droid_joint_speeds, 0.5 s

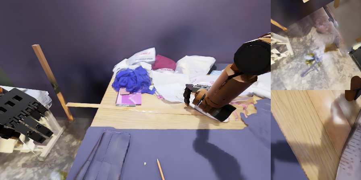R joints 12 86 88 85 66 -56 -23, 701 -422 32, -14 16 -98, -25 95 20, 150, tips -97 -48 166, -185 -206 112, -162 -231 107, -37 -90 43, -19 -109 35. L joints -71 -31 -138 95 -151 -109 -99, 397 471 139, 2 11 -99, 22 -97 -11, 101, tips -98 62 158, -140 167 148, -116 190 146, -37 90 42, -18 109 35. Torso joints 611. Base. Camera 92 0 601, 80 0 -60, -1 -100 0

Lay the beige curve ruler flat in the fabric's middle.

[-0.04, 0.00, 0.00, -0.03, 0.00, 0.00, 0.01, 0.00, 0.000, 0.000, 0.000, 0.000, 0.000, 0.000, 0.000, 0.000, 0.000, 0.000, 0.000, 0.000, 0.000, 0.000, 0.000, 0.00, 0.00, 0.00, 0.00, 0.00, 0.00, 0.00, 0.34, 0.000, 0.000, 0.000, 0.000, 0.000, 0.000, 0.000, 0.000, 0.000, 0.000, 0.000, 0.000, 0.000, 0.000, 0.000, 0.000, 0.000, 0.000, 0.000]
